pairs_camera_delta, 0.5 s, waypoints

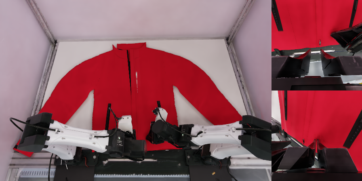R 65 222 931, -53 0 84, 84 -3 53, 0. L -29 250 869, 14 2 99, 99 -9 -14, 32. Camera 954, -3 -49 -87

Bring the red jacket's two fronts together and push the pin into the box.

R: position x=+9 y=+8 z=+6 rotation rx=-1.1 ry=+1.8 rz=-1.4 | L: position x=+17 y=-1 z=+0 rotation rx=+11.5 ry=+3.1 rz=-7.5 grip=+1
